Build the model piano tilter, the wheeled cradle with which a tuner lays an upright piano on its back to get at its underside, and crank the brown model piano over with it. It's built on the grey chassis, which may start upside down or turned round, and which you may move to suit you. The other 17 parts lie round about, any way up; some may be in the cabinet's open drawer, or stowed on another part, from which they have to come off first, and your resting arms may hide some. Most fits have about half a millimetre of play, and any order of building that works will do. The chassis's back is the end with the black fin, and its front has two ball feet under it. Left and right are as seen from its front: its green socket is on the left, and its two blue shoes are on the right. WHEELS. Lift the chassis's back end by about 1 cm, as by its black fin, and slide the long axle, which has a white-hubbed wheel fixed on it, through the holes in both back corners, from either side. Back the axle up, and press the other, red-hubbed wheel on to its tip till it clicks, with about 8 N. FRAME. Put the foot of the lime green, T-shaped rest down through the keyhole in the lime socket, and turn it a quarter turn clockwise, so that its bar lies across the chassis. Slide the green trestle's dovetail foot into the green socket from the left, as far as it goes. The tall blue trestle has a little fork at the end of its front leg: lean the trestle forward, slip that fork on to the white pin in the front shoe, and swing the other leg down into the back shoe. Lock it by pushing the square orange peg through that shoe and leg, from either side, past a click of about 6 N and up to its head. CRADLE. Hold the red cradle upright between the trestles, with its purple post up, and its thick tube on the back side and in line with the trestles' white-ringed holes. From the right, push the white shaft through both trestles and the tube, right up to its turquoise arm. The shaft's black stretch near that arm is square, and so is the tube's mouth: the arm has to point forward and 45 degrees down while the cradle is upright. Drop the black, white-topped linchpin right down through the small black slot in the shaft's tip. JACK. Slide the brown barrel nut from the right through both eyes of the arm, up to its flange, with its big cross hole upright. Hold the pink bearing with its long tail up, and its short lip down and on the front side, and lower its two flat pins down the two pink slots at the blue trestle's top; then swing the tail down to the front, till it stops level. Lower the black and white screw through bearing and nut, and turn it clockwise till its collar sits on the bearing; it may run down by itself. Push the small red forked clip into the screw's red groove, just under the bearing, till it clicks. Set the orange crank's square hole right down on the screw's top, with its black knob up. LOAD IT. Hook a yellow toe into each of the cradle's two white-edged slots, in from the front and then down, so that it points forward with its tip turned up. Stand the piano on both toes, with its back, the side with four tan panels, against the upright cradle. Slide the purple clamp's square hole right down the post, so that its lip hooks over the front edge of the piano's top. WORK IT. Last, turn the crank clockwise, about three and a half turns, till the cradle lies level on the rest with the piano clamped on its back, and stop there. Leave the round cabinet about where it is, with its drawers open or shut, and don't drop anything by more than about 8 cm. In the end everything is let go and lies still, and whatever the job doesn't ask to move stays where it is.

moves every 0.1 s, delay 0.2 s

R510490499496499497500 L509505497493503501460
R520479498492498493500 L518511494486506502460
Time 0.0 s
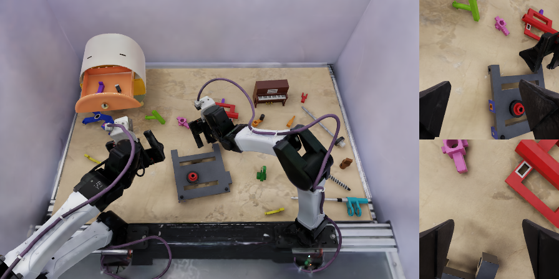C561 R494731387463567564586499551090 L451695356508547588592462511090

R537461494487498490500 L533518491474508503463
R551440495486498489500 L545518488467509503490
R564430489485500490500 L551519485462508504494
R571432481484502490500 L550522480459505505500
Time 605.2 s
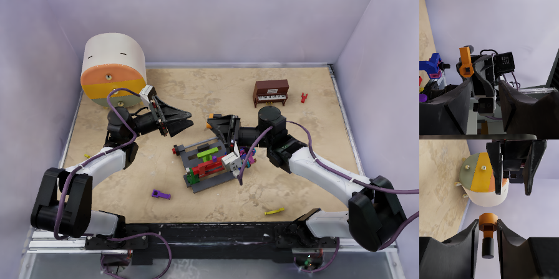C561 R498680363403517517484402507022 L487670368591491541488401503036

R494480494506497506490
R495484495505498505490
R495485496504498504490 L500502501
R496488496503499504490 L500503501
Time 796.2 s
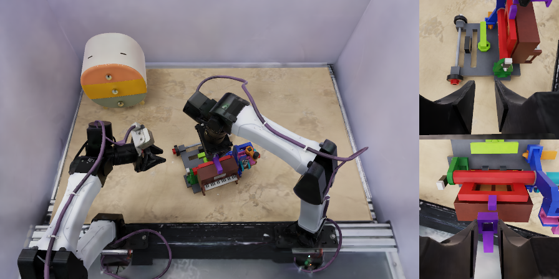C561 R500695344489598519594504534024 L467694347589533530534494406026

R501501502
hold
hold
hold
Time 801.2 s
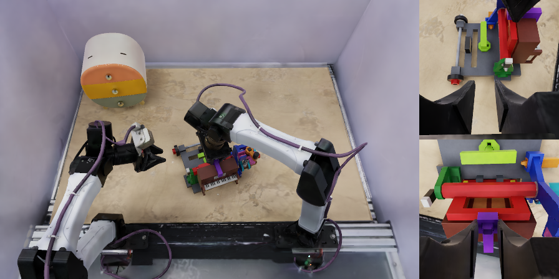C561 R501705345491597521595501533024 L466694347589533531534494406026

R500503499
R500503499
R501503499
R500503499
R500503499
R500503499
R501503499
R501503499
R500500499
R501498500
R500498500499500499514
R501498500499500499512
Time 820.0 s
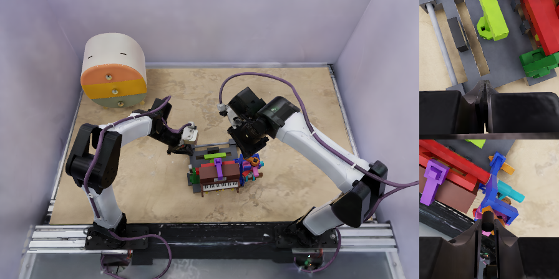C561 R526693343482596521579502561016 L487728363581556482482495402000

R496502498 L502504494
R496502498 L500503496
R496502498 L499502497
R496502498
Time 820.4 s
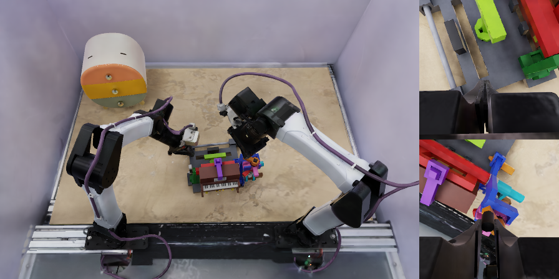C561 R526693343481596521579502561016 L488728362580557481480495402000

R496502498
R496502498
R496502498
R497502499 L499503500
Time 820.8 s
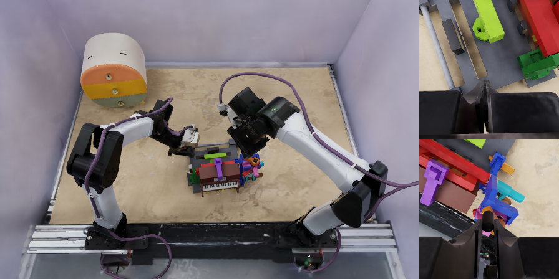C561 R526693343481596521579502561016 L488729362580557480479495402000

R497501500500500501490 L499508500
R497500500 L499511500
R497499500 L499513501499500499500
R498499500 L495516501499499503500
R498499500 L492518501499499505500
R497499500 L489520499499499508500
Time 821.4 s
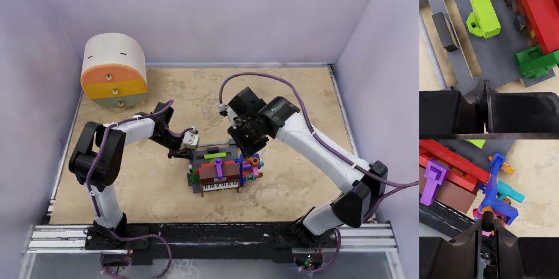C561 R526693343481596521579502561016 L487732360579557478479492403000

R497499500 L488520499499498508500
R497499500 L486524498498498510500
R498499500 L484526496497498511500
R498499500 L483529495497498512500
R498499500 L481531494497498513500
R498499500 L479533493496498514500
R498499500 L477535492496498515500
L476538491495498516500
L476538490495498517500
L476538490495498517500
L476538490495498517500
L476538491495498517500
L476538491495498517500
L476538491495498517500
L475538491495498517500
L475538491495497517500
L475538491495498517500
R500500503 L476538491495498517500
R501500506 L476538491495498517500
R501500506 L476538491495498517500
R502500507 L476538491495498517500
R505500509 L475538492495497517500
R505500509 L476538492495497517500
R507500510 L475538492495497517500
R508500510499499500490 L476538491495498517500
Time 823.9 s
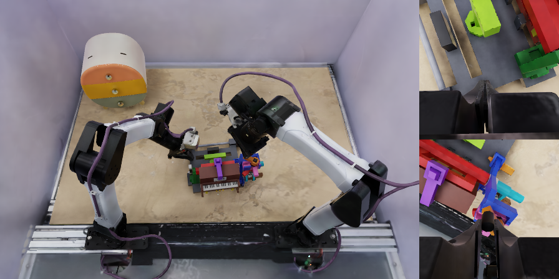C561 R526693344481596520580503560016 L487733360579557478479492403000

R507500509 L475538491495498517500
R508500509 L476538491495498517500
R508500508 L476538491495498517500
R507500506 L476538491495498517500
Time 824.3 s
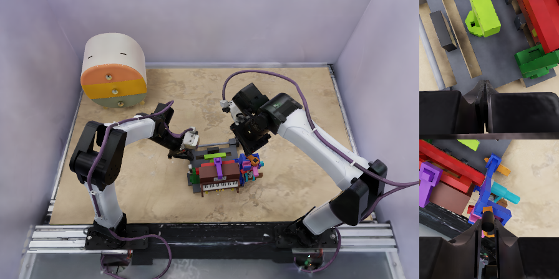C561 R527693346481596520580504560016 L487733360579557478479492403000

R508500506 L476538491495498517500
R509500505 L475538492495497517500
R508500505 L476538492495498517500
R510500504 L476538492495498517500
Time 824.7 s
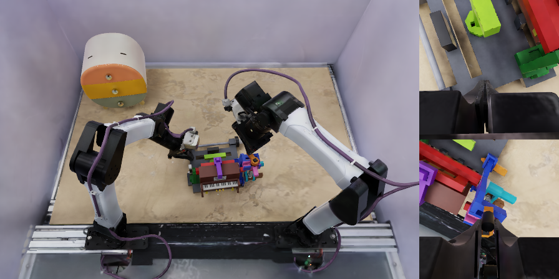C561 R529693347481596519580504560016 L487733360579557478479492403000

R510500502 L476538491495498517500
R508500501 L476538492496498517500
R509500500499498501490 L476538492496497517500
R511500500 L476538492495497517500
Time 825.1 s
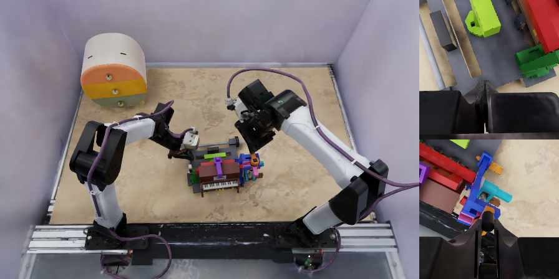C561 R531693348482597519580503560016 L487733360579557478479492403000

R510500499 L475538491495497517500
R511500498 L475538491495497517500
R511500497 L475538491495497517500
R510499497 L476538491495498517500
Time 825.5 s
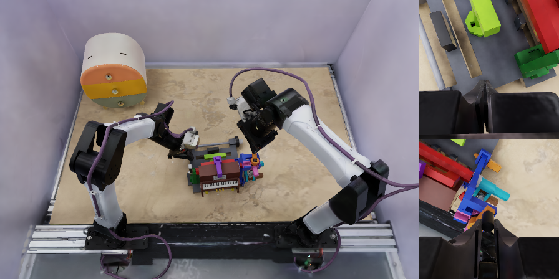C561 R533693348482597517580504560016 L487733360579557478479492403000

R511500496 L476538491495498517500
R510499495 L476538491495498517500
R510499495500498501490 L475538491495497517500
R510499494 L475538491495497517500
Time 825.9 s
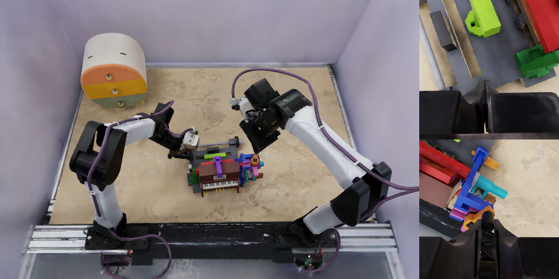C561 R535693348482597518580504560016 L487733360579557478479492403000

R511499493 L475538491495498517500
R510499493 L476538491495498517500
R511499491499499500490 L476538491495498517500
R510499490 L476538491495498517500
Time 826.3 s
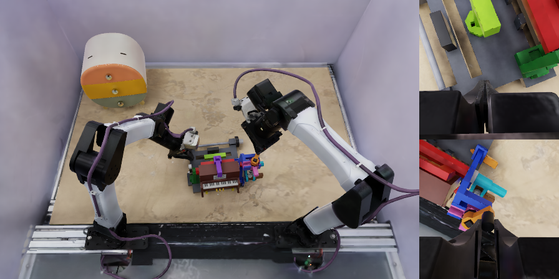C561 R536693347481597518580504560016 L487733360579557478479492403000

R509499491 L476538491495498517500
R509499488 L475538491495497517500
R509499486 L475538491495497517500
R508499487 L475538491495497517500
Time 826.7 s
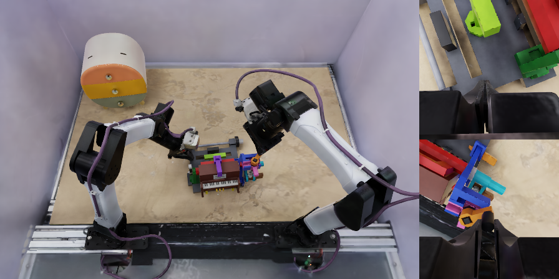C561 R537693346481597518580504560016 L487733360579557478479492403000

R507499485 L476538491495498517500
R507499483 L476538491495498517500
R507499483 L476538491495498517500
R507499484497499500490 L475538491495497517500
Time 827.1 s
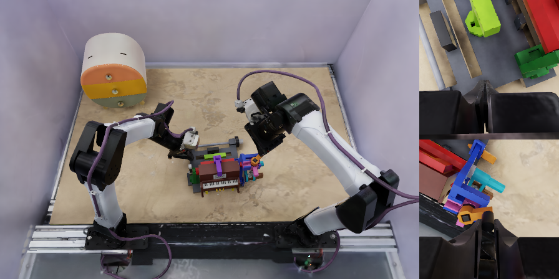C561 R538693346481596519580504560016 L487733360579557478479492403000

R506499486497499500490 L475538491495497517500
R506499486497499500490 L475538491495497517500
R505499486497499500490 L475538491495497517500
R505499487497499500490 L475538490495497517500
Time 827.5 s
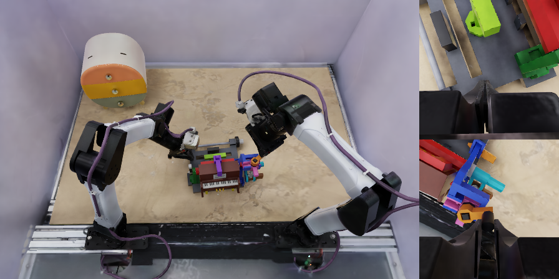C561 R538693345481596519580504560016 L487733360579557478479492403000

R504499488497499500490 L475538490495497517500
R501499494 L475538490495497517500
R499499498 L476537491495497517500
L476537491495497517500
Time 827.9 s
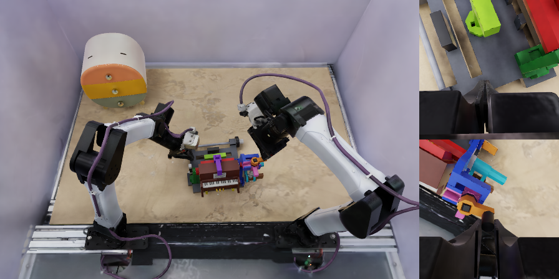C561 R540693342482597517580504560016 L487733360579557478479492403000

R498500501 L476537491495497517500
R498500501 L475538491495497517500
R498500502 L475538491495497517500
R498500502 L475538491495497517500
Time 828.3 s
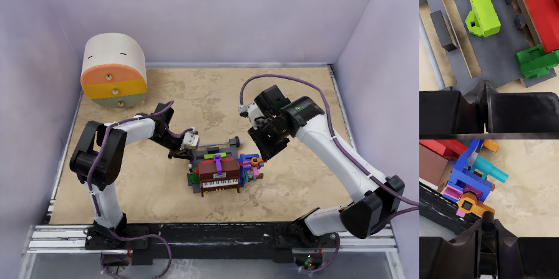C561 R540693341482597516579505561016 L487733360579557478479492403000

R499500502 L475538490495497517500
R499500502 L476538490495497517500
R499500502 L476538490495497517500
R498500501 L476537491495497517500
R499500501 L475537492495497517500
R499500501 L475538492495497517500
L475538491495497517500
L476538490495497517500
R499499498 L476538490495497517500
R499499495 L475538490495497517500
R499498492 L475537491495497517500
R498498491 L475537492495497517500
R497498491 L476537491495497517500
R495498490 L475538490495497517500
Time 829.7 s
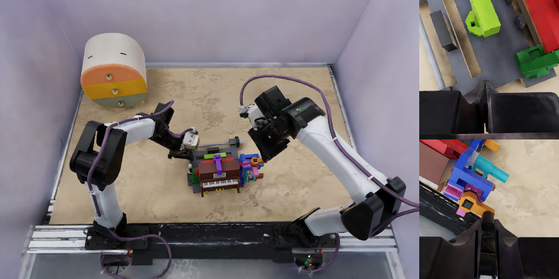C561 R540693340481597516579505561016 L487733360579557478479492403000

R495498489 L476538490495497517500
R495498489 L475538491495497517500
R494498489498502501490 L476537491495497517500
R493499489497502501490 L475538491495497517500
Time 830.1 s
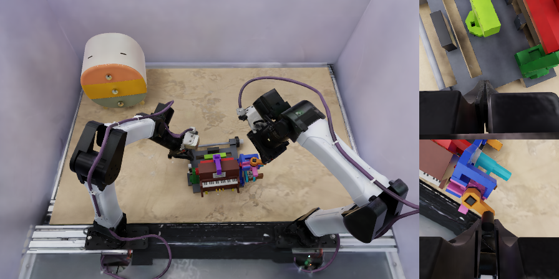C561 R540692339482597517578503562016 L487733360579557478479492403000

R491499490497502501490 L475538490495497517500
R491498490498502501490 L475538491495497517500
R489498491498502501490 L475538491495497517500
R487499492497502501490 L476538491495497517500
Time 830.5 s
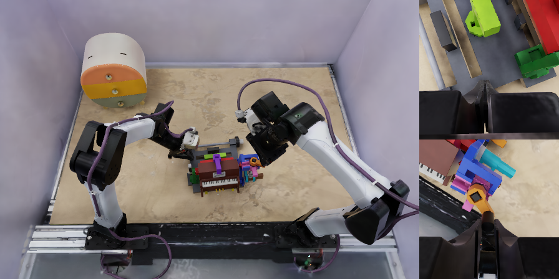C561 R539692337482597517578504562016 L487733360579557478479492403000

R486499492497502502490 L476538490495497517500
R485499493497502502490 L476538490495498517500
R483499493496502502490 L475538491495497517500
R481499495496501502490 L475538491495497517500
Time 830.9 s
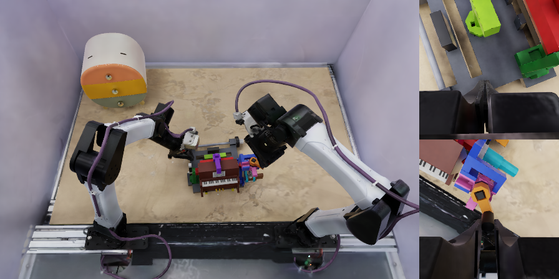C561 R538692335483597517578502562016 L487733360579557478479492403000

R481499497496502502490 L475538491495497517500
R481499499497502502490 L476538490495497517500
R480499500497502502490 L475538490495497517500
R479500502497502503490 L475538490495497517500
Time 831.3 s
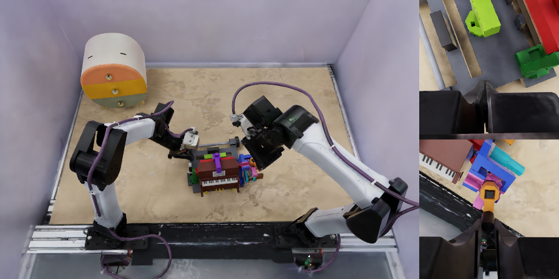C561 R536692333484597516578503562016 L487733360579557478479492403000

R478500504497502503490 L475537492495497517500
R477500505497502504490 L476537491495497517500
R476501507498501504490 L476538491495497517500
R475501508498501504490 L476538490495498517500
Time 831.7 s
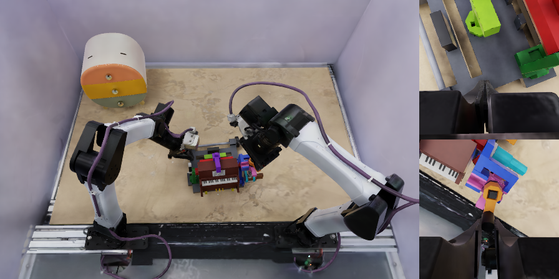C561 R534691333485598515579502562016 L487733360579557478479492403000

R474501510499501505490 L475538491495497517500
R473502512499501505490 L475538491495497517500
R474502514500501505490 L475538491495497517500
R473502517500501506490 L475538490495497517500
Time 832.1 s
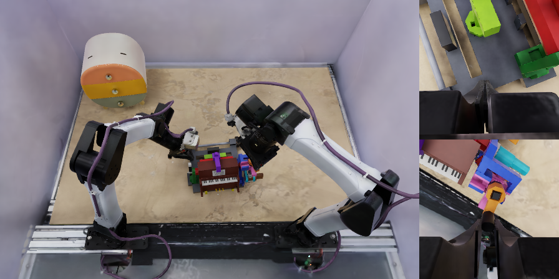C561 R533691333487598513579503562016 L487733360579557478479492403000

R473503519501501506490 L476538490495497517500
R472503522501501507490 L476538490495498517500
R473503522502501507490 L476537491495497517500
R474503524503502507490 L475538491495497517500
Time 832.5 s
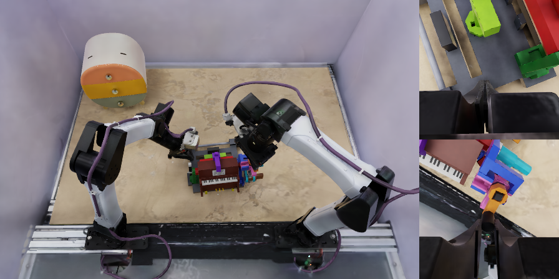C561 R532691333488599510579503562016 L487733360579557478479492403000

R474504526504501507490 L475538491495497517500
R474504529504501507490 L475538491495497517500
R474505531504502507490 L475538490495497517500
R475505534505502507490 L476538490495497517500
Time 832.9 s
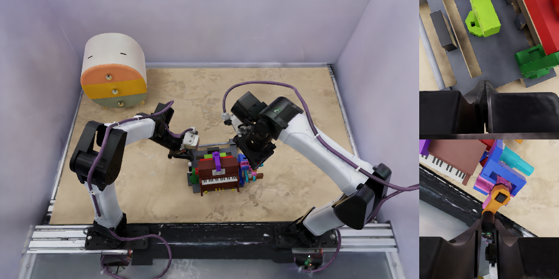C561 R531691333488599508579504562016 L487733360579557478479492403000

R500500500500500500490 L476538490495498517500
R500500500500500500490 L476537491495497517500
L475538491495497517500
R498500503 L475538491495497517500
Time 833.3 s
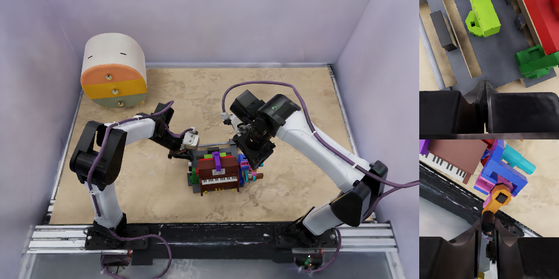C561 R531691333489599505579506561016 L487733360579557478479492403000

R497500502 L475538491495497517500
R498501503503501503490 L475538490495497517500
R500502503505502505490 L475538490495497517500
R501503503508503507490 L476538490495497517500
R501503504509503508490 L476537491495497517500
R496502505507503507490 L476537491495497517500
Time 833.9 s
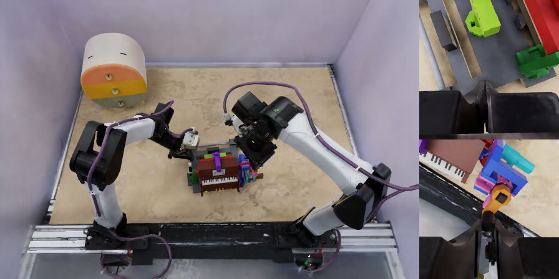C561 R532691333488599508579505562016 L487733360579557478479492403000

R492501506504503505490 L475538491495497517500
R488500506501502504490 L475538491495497517500
R485500506501502504490 L475538491495497517500
R485500507501502504490 L475538491495497517500
